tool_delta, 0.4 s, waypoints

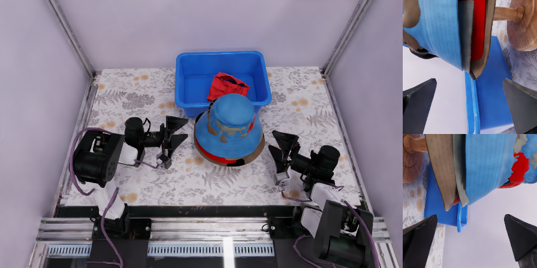R 238 809 448, -86 7 51, -6 -100 3, 92. L -74 828 512, 99 8 8, -7 99 -7, 92. Camera 976, -1 86 51, 100 2 0

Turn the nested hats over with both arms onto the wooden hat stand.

R499492492502495504500 L498492489500494505501
